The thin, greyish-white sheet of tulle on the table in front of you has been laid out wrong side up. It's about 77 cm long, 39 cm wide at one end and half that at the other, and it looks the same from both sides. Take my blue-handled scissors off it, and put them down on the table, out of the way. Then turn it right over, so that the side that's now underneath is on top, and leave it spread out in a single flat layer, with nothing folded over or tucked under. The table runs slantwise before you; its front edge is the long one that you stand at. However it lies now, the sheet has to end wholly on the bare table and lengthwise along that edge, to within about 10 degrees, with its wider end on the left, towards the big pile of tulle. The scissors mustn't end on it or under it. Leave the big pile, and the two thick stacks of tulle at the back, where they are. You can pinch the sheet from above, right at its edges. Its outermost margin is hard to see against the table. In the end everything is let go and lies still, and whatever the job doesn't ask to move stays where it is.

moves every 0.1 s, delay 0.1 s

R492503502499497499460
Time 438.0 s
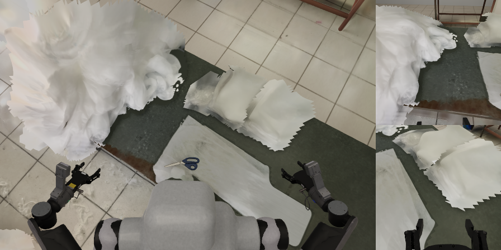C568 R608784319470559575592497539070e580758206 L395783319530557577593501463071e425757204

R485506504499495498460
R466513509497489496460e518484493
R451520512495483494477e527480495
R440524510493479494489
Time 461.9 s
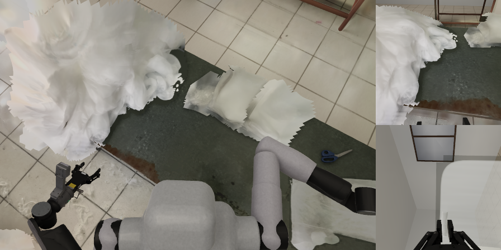C568 R702708263598489485511599499009e571731318 L395783319530557577593501463071e425757204

Re501527488
Re501534484
Re502535481
Re503537478
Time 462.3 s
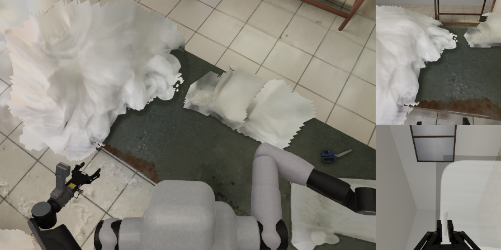C568 R702707263598489484511599499009e571739314 L395783319530557577593501463071e425757204

Re503539474
Re504539471
R500501502e505539468
R500501502e506537465
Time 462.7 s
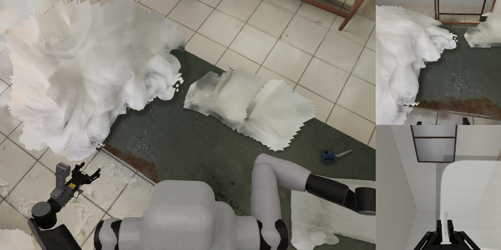C568 R702707263598489484511599499009e572750307 L395783319530557577593501463071e425757204

R500502503e507536463
R500502503e507533461
R501502503e508531459
R500502503e509529457
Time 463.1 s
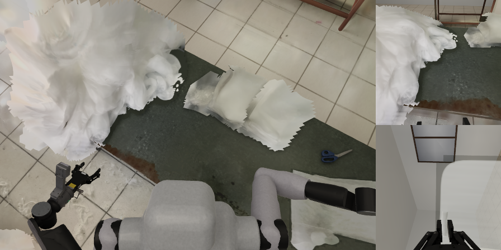C568 R702707263598489484511599499009e574760297 L395783319530557577593501463071e425757204

R500502503e509526456
R500502503e510522457
R501502503
R501502503
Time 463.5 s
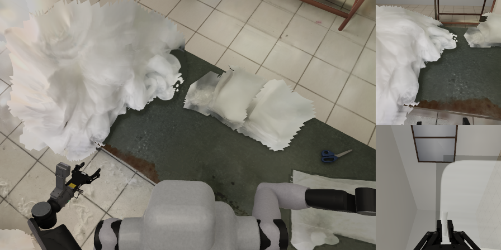C568 R702707263598488484512599498009e577767286 L395783319530557577593501463071e425757204

R500503502
hold
hold
hold
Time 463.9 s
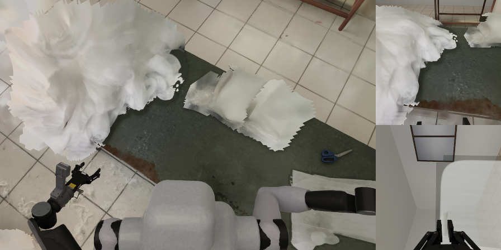C568 R702708263598489485511599499009e578769282 L395783319530557577593501463071e425757204

hold
hold
hold
hold
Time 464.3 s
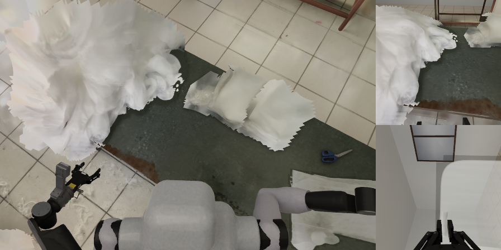C568 R702708263598489485511599499009e578769281 L395783319530557577593501463071e425757204

hold
R499499503500498500492
R499498507500496500492
R497496515500492498492
R495495521500488498492
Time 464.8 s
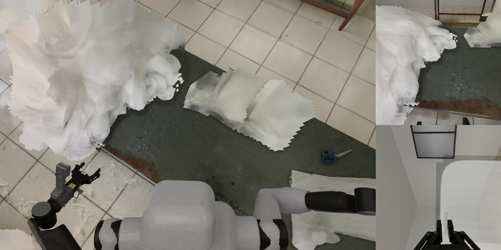C568 R701707266599489489512599500009e578769281 L395783319530557577593501463071e425757204

R492494530500483497492
R490492536501480496492
R487493538501479496492
R486493537500479496492
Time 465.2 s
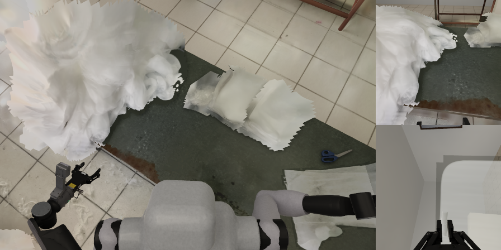C568 R698703280597483515516599505009e576770279 L395783319530557577593501463071e425757204

R482494537500480497492
R479494537501480497492
R473495538502479496492
R471497537502479497492
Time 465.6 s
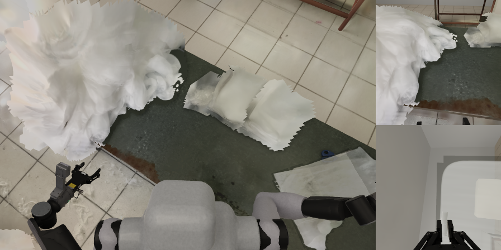C568 R689699296587477544519597513009e575771278 L395783319530557577593501463071e425757204

R467499536502479497492
R464498536503479497492
R461500535503479498492
R458500535502479497492
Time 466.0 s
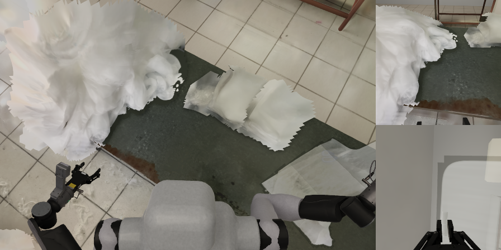C568 R675698312568471568518596523009e572773277 L395783319530557577593501463071e425757204

R452501534503479497492
R449502534504479498492
R446502531504479499492
R444502529504479499492
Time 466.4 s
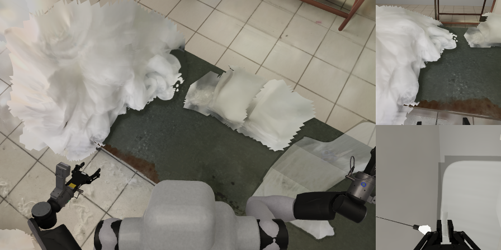C568 R655697325543464583513593534009e567775274 L395783319530557577593501463071e425757204

R442503526504479498492
R441504525504479498492
R441504522504482499492
R439504520504483500492e476506475
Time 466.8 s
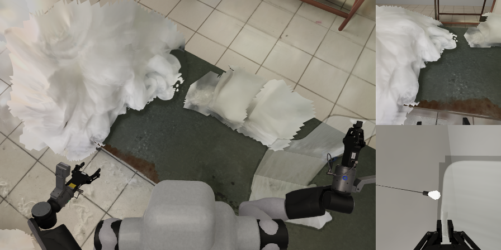C568 R631697336516457589504590543009e559777269 L395783319530557577593501463071e425757204

R437503517505483501492e477506468
R437507516503483501492
R437507514503483501492
R437505512505483501492e480500475
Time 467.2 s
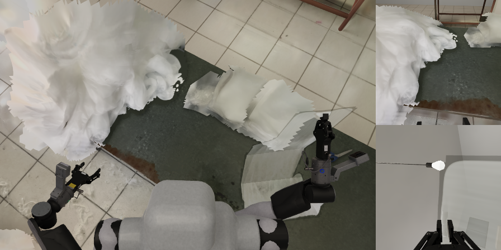C568 R605697342495451587493587548009e550778260 L395783319530557577593501463071e425757204

R437506512503484501492e487501466
R436513513499486499492
R437511512498486499492
R437512512498486500492e501498468
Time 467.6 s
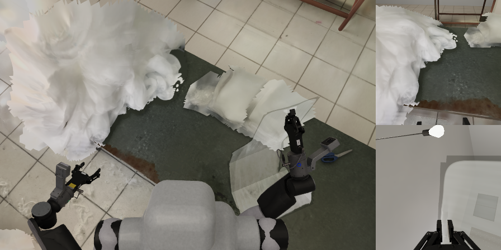C568 R580699347476448582482585549009e545778250 L395783319530557577593501463071e425757204

R437511511499487500492e504498471
R435513511498486499492
R436511510496487498492
R437509509494488496492e511500491
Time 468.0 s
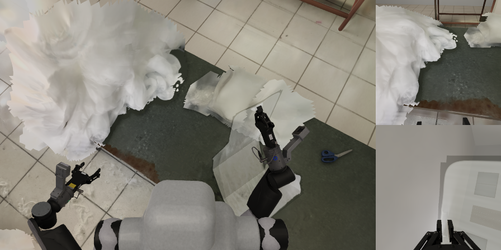C568 R551704352459452577474587541009e545778241 L395783319530557577593501463071e425757204

R437508508494488496492e520502494
R434509508494488494492
R435509509494488495492
R437505509495489496492e518504517
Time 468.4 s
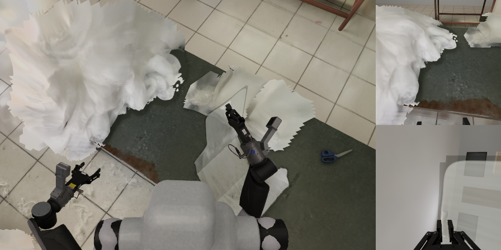C568 R529708355446461575475592530009e549778241 L395783319530557577593501463071e425757204

R437505511494490493492e525504526
R434507511493490489492
R436502512493491489492
R437500512493491490492e511497554
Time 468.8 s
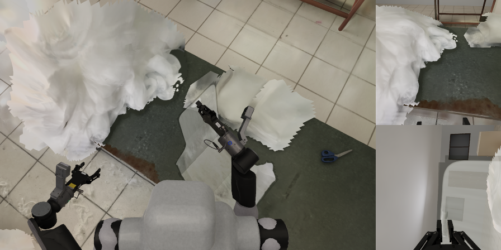C568 R504712360433477570483597516009e554779252 L395783319530557577593501463071e425757204

R442498511494491491492e514493555
R445502511495492490492
R456499510496494493492
R464497508496495495492e505487539
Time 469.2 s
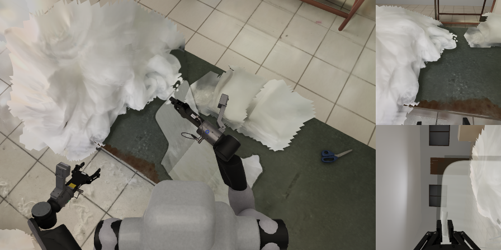C568 R479715365422495563496600503009e556776271 L395783319530557577593501463071e425757204

R477497506498497496492e516488532
R485499504500498496492
R493499502
R498498501e506497506
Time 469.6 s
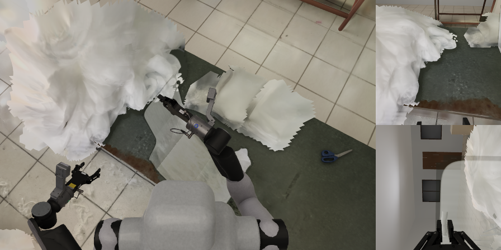C568 R473715366421499561499600500009e557773280 L395783319530557577593501463071e425757204

Re506498504
hold
hold
hold
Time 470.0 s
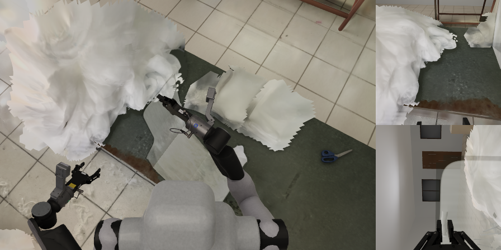C568 R473714366420500561499600500009e558773281 L395783319530557577593501463071e425757204

R498491502
R496483503501500501492
R491461505503500503492e500483531
R487445508503500505492e498474543
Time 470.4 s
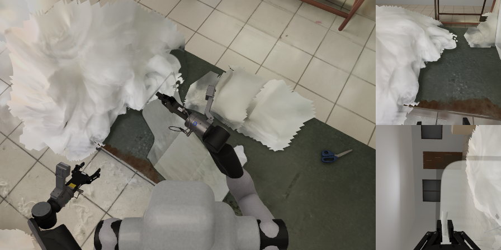C568 R471710367421498561498600500009e557770285 L395783319530557577593501463071e425757204

R486435509505500504492
R486434509505499504492
R485433508505499505492e489460542
R486434509504500505492e493456540
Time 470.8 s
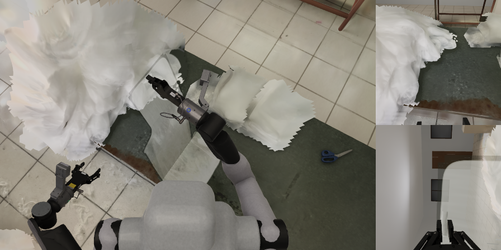C568 R466686371421491560492600505009e552759301 L395783319530557577593501463071e425757204

R486435508505500503492
R486434508504500504492
R486434508504500505492
R486434508504499505492e494448524
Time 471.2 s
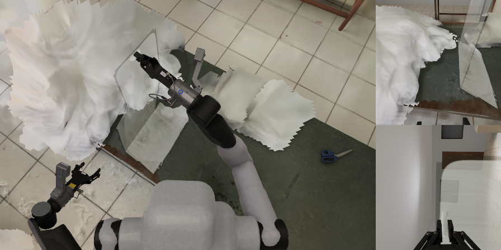C568 R460662375422483560486599509009e547741314 L395783319530557577593501463071e425757204

R485433508503499504492e497441522
R487432510503501501492
R516452486505501505492
R547473464507500509492
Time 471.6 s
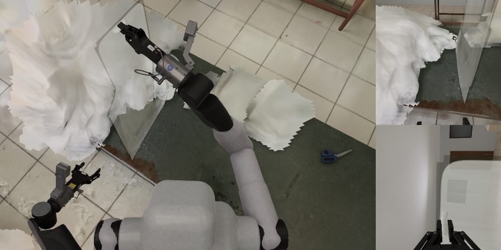C568 R456637377422477558481597513009e545725321 L395783319530557577593501463071e425757204

R563505460508500512492e538548489
R564524462508500514492e540565477
R556550468507501513492
R551564473506501512492
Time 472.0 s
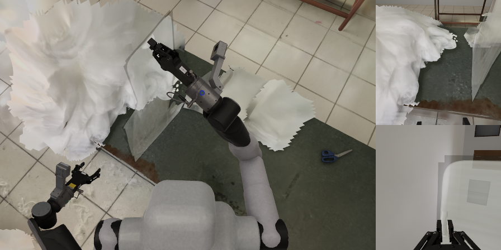C568 R479637361428456554464590525009e556740314 L395783319530557577593501463071e425757204

R543573479504500510492
R540572482504500509492
R542567480504500509492e517553405
R546562477503501509492e512539401
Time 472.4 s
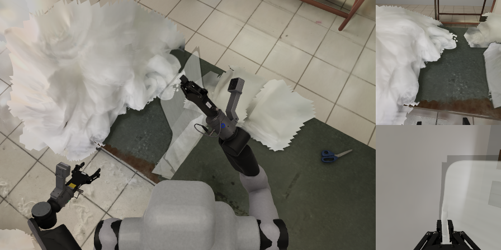C568 R497661350436439547450579535009e568768286 L395783319530557577593501463071e425757204

R550557476503501511492
R549557475503501510492
R544562478500501505492
R540565480
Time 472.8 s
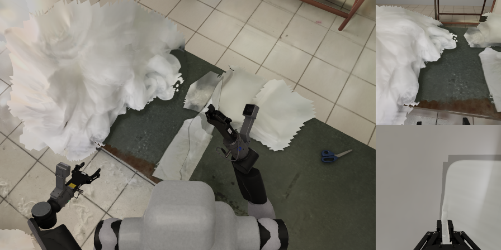C568 R517681338447426540438567542009e574776250 L395783319530557577593501463071e425757204

R536569482496501498492e506483431
R533571483495501497492e499481440
R537568482494501496492
R540564479493501494492
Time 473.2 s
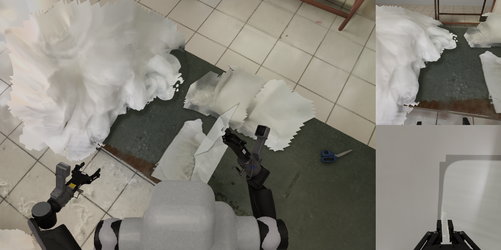C568 R531706329445427541440569541009e578770224 L395783319530557577593501463071e425757204

R543560476492501491492
R545557474491501490492
R547555472490501487492e529458468
R547555471489501486492e534454473
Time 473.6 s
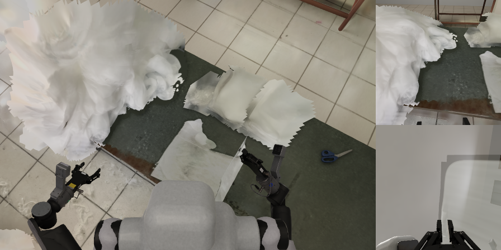C568 R551730317437440548450580534009e584756207 L395783319530557577593501463071e425757204

R545556470485500480492
R547554470483501477492
R549552469483501476492e530442485
R549551468483501476492e532440491
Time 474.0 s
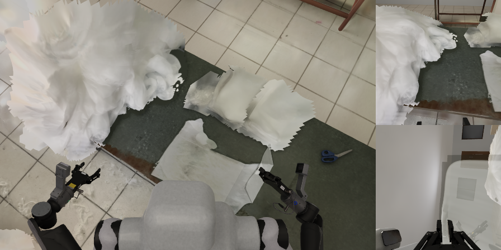C568 R567749307425467557473594520009e593741200 L395783319530557577593501463071e425757204

R547553466482500475492
R548552466482500476492
R549550467483500477492e515464502
R550549467483501477492e512471503
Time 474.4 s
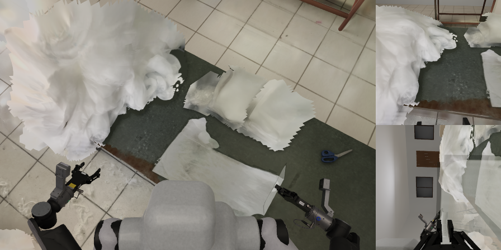C568 R586770294420508560507600497009e602723198 L395783319530557577593501463071e425757204

R549550466483500477492
R548550467485500478492
R547550469487500480492
R547550468488501482492
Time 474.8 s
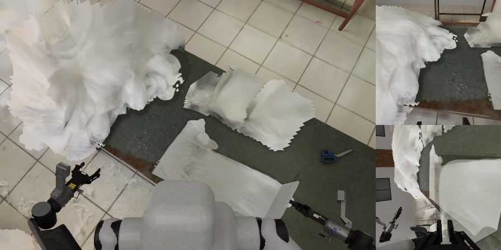C568 R606789282429542556536591478009e606715199 L395783319530557577593501463071e425757204

R549563461484499480492e505510507
R545552468488501484492e504516507
R543544476490501483492
R540540475490500483492
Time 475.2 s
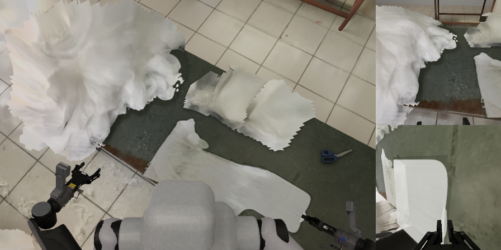C568 R627814266446573543561569460008e608718202 L395783319530557577593501463071e425757204

R536534478490500484492
R533530479490500485493
R528524483492500487493e495515499
R524521485493500489493e493517499
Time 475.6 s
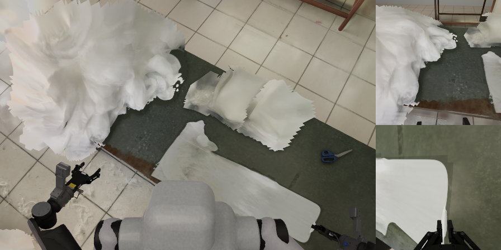C568 R640825258462587533573550453008e608721203 L395783319530557577593501463071e425757204

R519516492495501491493
R515512493496501493493
R509508495497500496493
R506506495498500497493
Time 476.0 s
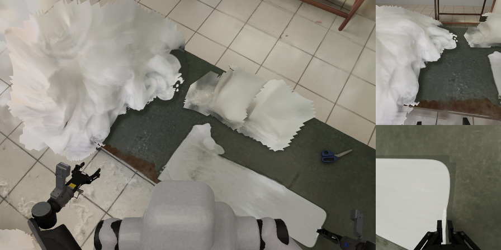C568 R647831254473593526578537449008e607726203 L395783319530557577593501463071e425757204

R503503498
hold
hold
hold
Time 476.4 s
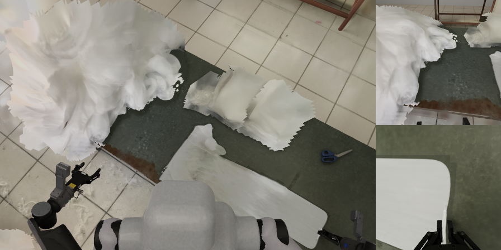C568 R648833253475594525579535449008e607726203 L395783319530557577593501463071e425757204

hold
R500500500500500500528
R500500500500500500528
R500500500500500500522
R500500500500500500505
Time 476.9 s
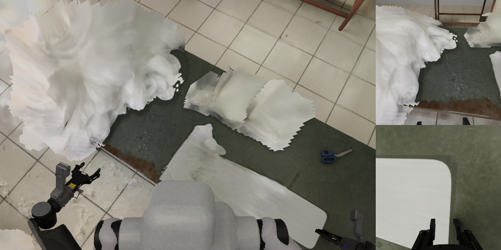C568 R648833253475594525579535449031e607726203 L395783319530557577593501463071e425757204

hold
hold
hold
hold
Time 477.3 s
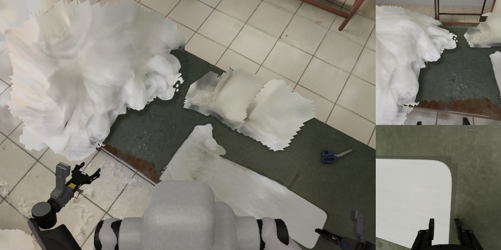C568 R648832253475594525579535449033e607726203 L395783319530557577593501463071e425757204

hold
R500494499500500500516
R500487499500500500516
R504470502500500500531
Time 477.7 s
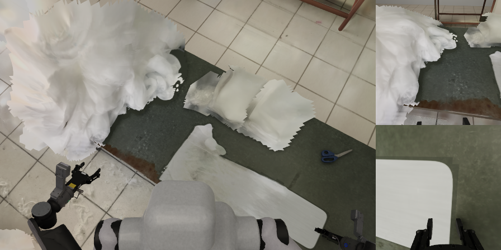C568 R648831253475594525579535449043e606725202 L395783319530557577593501463071e425757204

R508457504500501499523
R517459510504503491514e482496482
R522466513509505484500e468512476
R526469520512507481500
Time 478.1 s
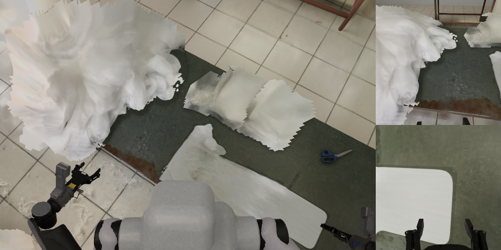C568 R653817256484594529580530448069e603722198 L395783319530557577593501463071e425757204

R529468523512507480500
R521476519510504486500
R512484513507503492500
R506493506503502496500
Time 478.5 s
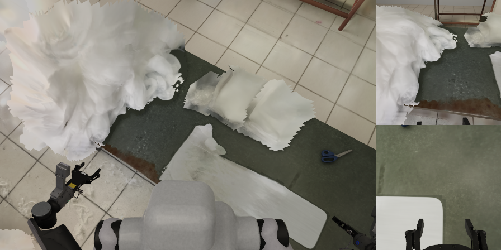C568 R663806263508590542582518446069e592728192 L395783319530557577593501463071e425757204

R502497503
hold
hold
hold
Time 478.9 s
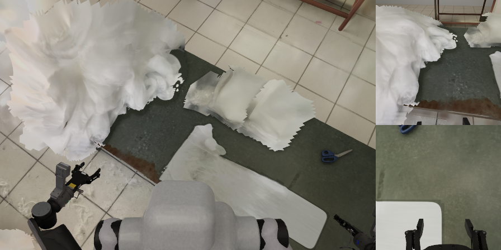C568 R664805264511589544582517445069e591730192 L395783319530557577593501463071e425757204

hold
hold
hold
hold
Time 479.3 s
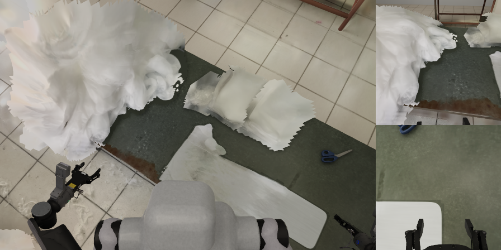C568 R664805264511589544582517445069e591730192 L395783319530557577593501463071e425757204

hold
hold
hold
hold
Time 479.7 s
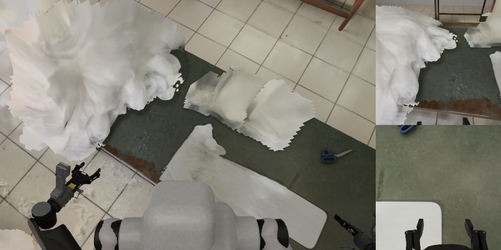C568 R664805264511589544582517445069e591730192 L395783319530557577593501463071e425757204

hold
hold
hold
hold
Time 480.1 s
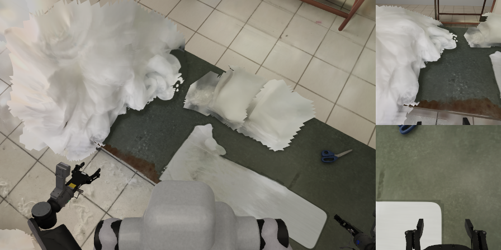C568 R664805264511589544582517445069e591730192 L395783319530557577593501463071e425757204

done
